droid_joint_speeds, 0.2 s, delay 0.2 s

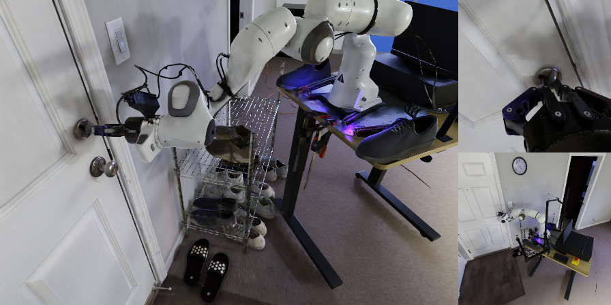R joints 10 80 -3 -37 -111 136 -21, 956 36 159, 86 -50 -9, -47 -71 -53, 18. Camera 827 752 570, -29 -73 -62, -93 37 0

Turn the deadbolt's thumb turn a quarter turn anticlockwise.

[0.25, -0.55, -0.24, -0.96, -0.14, -0.20, 0.53, 0.67]
